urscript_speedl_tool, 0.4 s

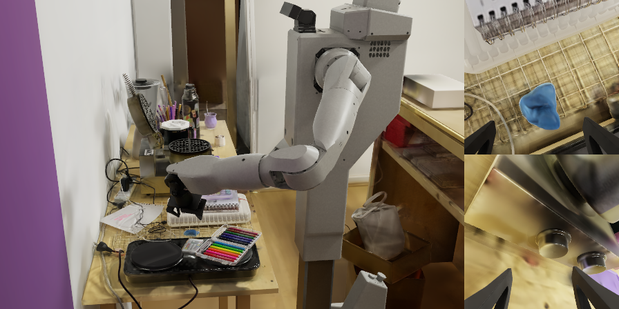R -4 842 2073, -92 33 20, -8 -66 74, 54. L -147 802 1584, 13 88 46, 96 1 -29, 78. Camera 912, 0 34 94, 100 0 0

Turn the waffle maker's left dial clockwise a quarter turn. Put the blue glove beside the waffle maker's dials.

speedl(in_tool([-0.008, 0.012, 0.006, -0.04, 0.03, -0.06]), a=5) # right
rq_move(98) # right
speedl(in_tool([-0.017, 0.005, 0.005, 0.04, 0.03, -0.09]), a=5) # left
rq_move(37) # left
